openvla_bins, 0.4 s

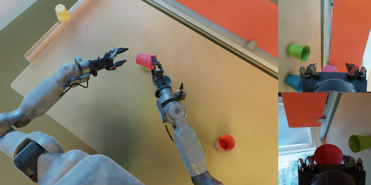R 62 -143 1210, -27 -76 59, 2 61 79, 75. L -62 -180 1221, 83 -36 42, 15 -59 -80, 80. Camera 1322, 0 -33 -94

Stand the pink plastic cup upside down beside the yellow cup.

120 119 130 131 120 132 166 136 134 124 126 135 126 230
